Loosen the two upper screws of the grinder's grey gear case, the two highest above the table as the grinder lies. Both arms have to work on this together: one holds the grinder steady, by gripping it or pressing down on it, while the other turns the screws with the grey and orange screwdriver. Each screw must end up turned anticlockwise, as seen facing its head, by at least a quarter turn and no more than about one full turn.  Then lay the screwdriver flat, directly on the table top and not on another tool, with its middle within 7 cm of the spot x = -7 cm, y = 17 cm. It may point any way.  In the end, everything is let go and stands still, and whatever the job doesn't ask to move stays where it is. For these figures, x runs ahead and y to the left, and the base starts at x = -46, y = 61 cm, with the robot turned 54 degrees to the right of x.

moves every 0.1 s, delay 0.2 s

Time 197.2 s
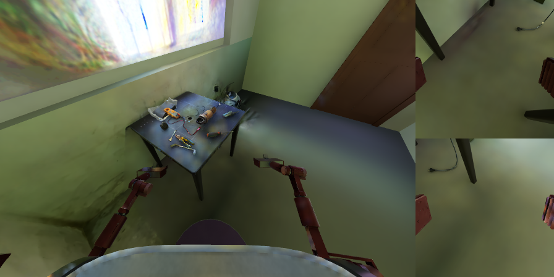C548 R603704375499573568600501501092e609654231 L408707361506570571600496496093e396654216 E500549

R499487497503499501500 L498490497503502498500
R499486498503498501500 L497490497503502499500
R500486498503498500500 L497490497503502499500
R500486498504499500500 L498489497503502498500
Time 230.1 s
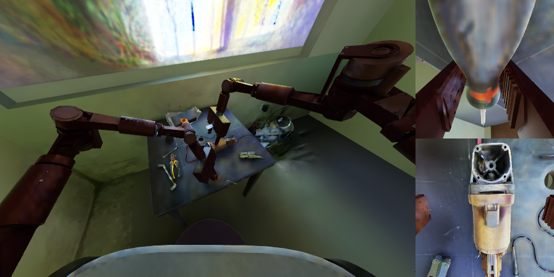C548 R503632368481597489462503593092e583541316 L504659321533594488532501595026e394557319 E500549

L493487502501497500490
L493488501501497500490
L493488501501497500490
L495493501
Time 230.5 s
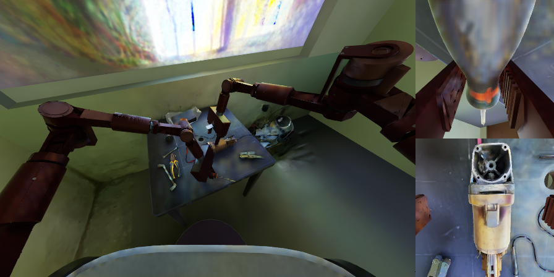C548 R503632368481597489462503593092e583541316 L502655321533594490528500596026e391553319 E500549

R499502500501500498500e496505500 L493497502502495500490
R499504501502499495500e492504500 L488498503503491500490
R499505500502499495500 L486497504503491499490
R499504500502500496500 L489497503502493499490
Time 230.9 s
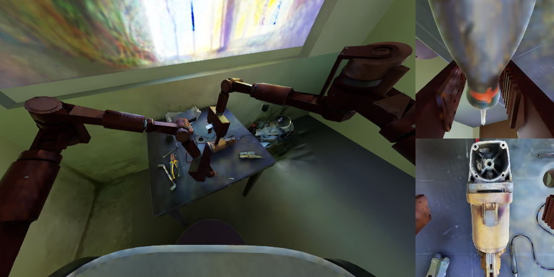C548 R503633369483598490462503593092e582541316 L499652321534594494521498598026e388549318 E500549

R499505500503500495500 L489498503502493500490
R499506501504499494500 L487499503503492500490
R499507501505499493500 L486499503503492500490
R499507500504500493500 L487499503503492500490
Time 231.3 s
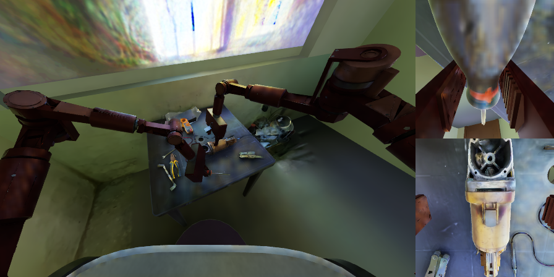C548 R503636368490599493462502593092e577542316 L493651323535594502508495600026e384544316 E500549

R499506500504499493500 L487499503503492500490
R499507501504499493500 L486499503503492500490
R498507501504499493500e486508498 L486499503503492500490
R498506500504499493500e488509498 L487499503503492500490
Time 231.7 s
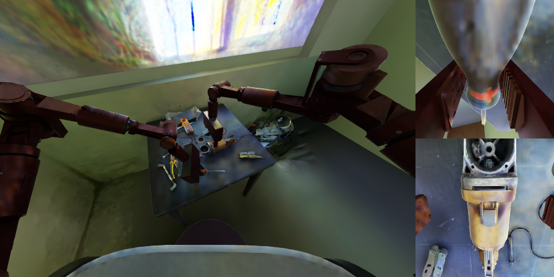C548 R502639369502600501461500592092e571541314 L487651324534593512493490599026e380538314 E500549

R499504499502500496500 L493499502502496500490e493502498
R499504499502500497500 L494499502501497500490e492505499
R499505500503500495500 L491500502501494499490
R499505500503500495500 L490500502502494499490
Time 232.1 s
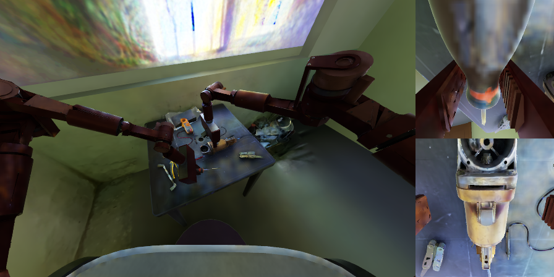C548 R502640369509599505461499592092e566543313 L483651325533593517486487598026e378536313 E500549

R499505500503499496500 L492499502502495500490
R499504501502499496500e494510499 L493499501501495500490
R499503500502500496500e494512500 L493499501501496500490e493506499
R499503499 L495500501501497500490e493508500
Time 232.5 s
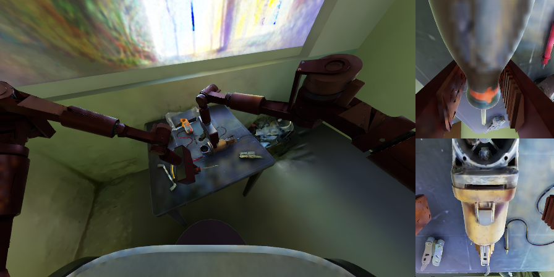C548 R502642370516598510460497592092e562544312 L479650326532592522477485596026e376536312 E500549

R500504500501500498500 L496501500501497500490
R500504500501500497500 L495500501501497500490
R499504499501500497500 L495499501501497500490
R500504500501500497500 L496500501
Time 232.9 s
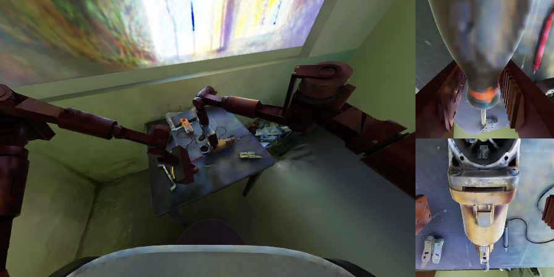C548 R502644370520597512460497592092e559548312 L476650327530592526472483594026e374538312 E500549

R500504500e499510500 L496500500501498500490e493509500
R500504500501500498500e501511501 L496500500e493511500
R500503500 L496501500500498500490
R500503499501500499500 L497500501500497500490
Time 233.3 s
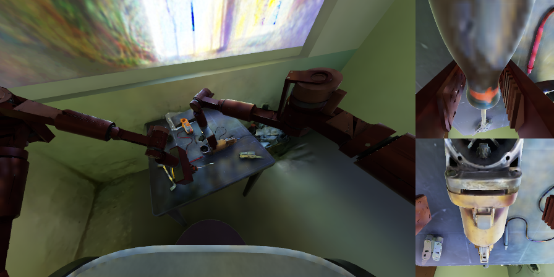C548 R502645370524596513460497592092e557550311 L475650327529591528469482593026e372539312 E500549

R500503500 L497499501
R499502500501500498500 L498500500501499500490e495509499
L499500500e495511500
R500502500e501509501 L498500499500499500490
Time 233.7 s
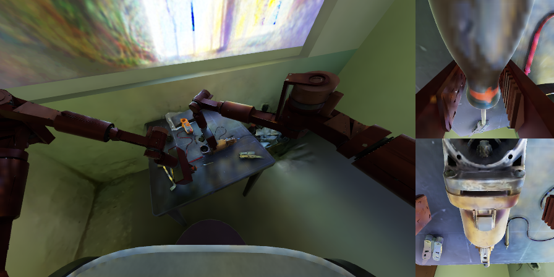C548 R502646370526596514461497592092e557552311 L474650327529591529466481592026e371540312 E500549

R501503500500500499500e501511501 L497500500500498500490
R500503500500500498500 L497500501
R500503500 L497500500501498500490
R499503499501500499500 L497500500e495511499
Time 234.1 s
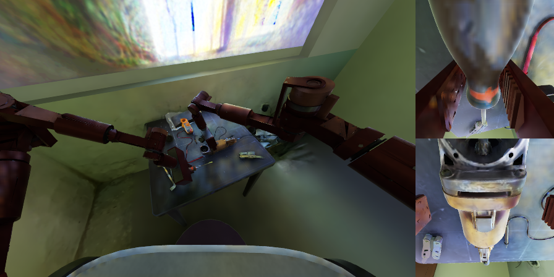C548 R502647370528595515461497592092e556555311 L473650327528591530464481591026e370543312 E500549

R500503500501500498500 L498500501500498500490e493513499
hold
hold
hold
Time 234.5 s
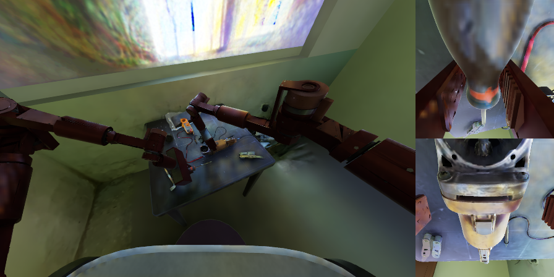C548 R502649370530594516460497592092e554557310 L472650327527591531462480590026e368546311 E500549

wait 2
R500503500
R500505500
R499506499
R499505499
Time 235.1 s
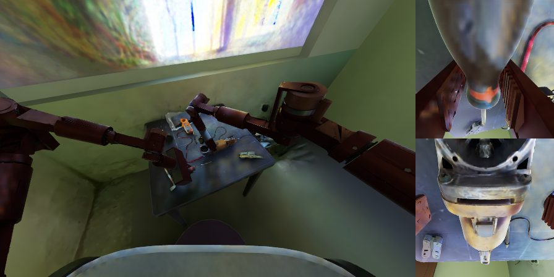C548 R503649370530594516460497592092e554557310 L472650327527591531462480590026e368546311 E500549

R500505500
R500505500
R500503499
R499503500
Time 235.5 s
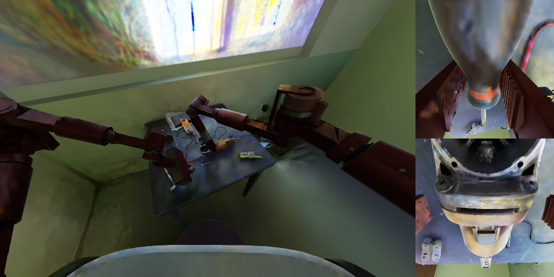C548 R502652370531594515460498592092e553560310 L472650327527591531462480590026e368546311 E500549

R500503500e503510501
R500503499e504509502
R499503500
R500503500
